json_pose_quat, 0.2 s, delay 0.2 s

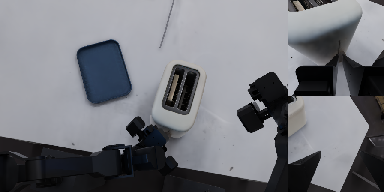R 323 -326 288, 56 -13 -82, 55 -69 48, 85. L 184 -79 101, 58 -47 -67, -63 -78 0, 8. Camera 78 -39 917, 27 6 -96, 21 -98 0
{"right": {"position": [0.323, -0.326, 0.288], "rotation": [0.172, 0.886, 0.355, 0.245], "gripper": 0.085}, "left": {"position": [0.184, -0.079, 0.101], "rotation": [0.138, 0.861, -0.304, 0.383], "gripper": 0.008}}

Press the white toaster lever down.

{"right": {"position": [0.323, -0.326, 0.289], "rotation": [0.172, 0.886, 0.354, 0.245], "gripper": 0.086}, "left": {"position": [0.169, -0.011, 0.171], "rotation": [0.156, 0.875, -0.289, 0.357], "gripper": 0.086}}
